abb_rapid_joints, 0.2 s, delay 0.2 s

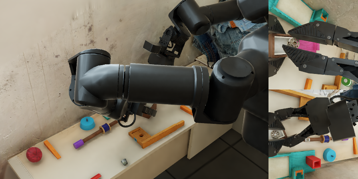R joints -76 -29 86 -103 -54 54 27, 426 81 88, 0 51 -86, 100 0 0, 21. L joints 77 130 33 -106 73 -6 -7, 419 85 21, 26 -66 -71, -93 -36 0, 48. Camera -318 775 904, 60 -51 -61, -65 -76 0
T_ROB_R: MoveAbsJ [-76.5,-29.3,85.6,-102.6,-53.8,53.8,27.0], vmax, fine, tool0;
T_ROB_R: g_MoveTo 20.5;
T_ROB_L: MoveAbsJ [77.3,130.4,32.9,-105.8,72.6,-5.9,-6.6], vmax, fine, tool0;
T_ROB_L: g_MoveTo 47.9;

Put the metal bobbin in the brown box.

T_ROB_R: MoveAbsJ [-75.0,-28.9,86.9,-101.3,-52.4,52.1,27.1], vmax, fine, tool0;
T_ROB_R: g_MoveTo 13.6;
T_ROB_L: g_MoveTo 28.4;
